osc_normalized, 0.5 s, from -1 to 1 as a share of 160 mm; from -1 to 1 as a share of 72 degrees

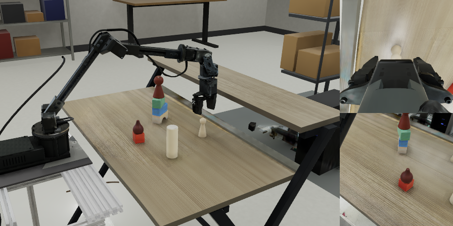R 428 -111 96, 1 -4 -100, -97 -25 0, 50. Camera -170 -907 498, 47 79 -39, 86 -51 1

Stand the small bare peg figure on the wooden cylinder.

[-0.003, 0.049, -0.036, 0.013, 0.023, 0.023, -1.00]
